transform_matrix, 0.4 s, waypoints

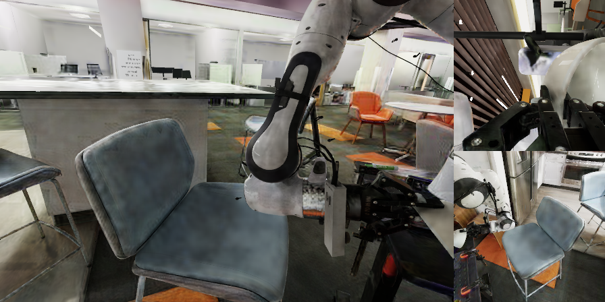R 166 220 270, -98 3 18, -18 0 -98, 15. Camera 400 668 485, 32 -88 -34, -93 -36 5
matrix: 0.026 -0.183 -0.983 0.166 1.000 0.000 0.026 0.220 -0.004 -0.983 0.183 0.270; gripper: 0.015

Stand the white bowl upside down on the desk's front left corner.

matrix: 0.000 0.251 -0.968 0.167 1.000 -0.003 0.000 0.211 -0.003 -0.968 -0.251 0.248; gripper: 0.047
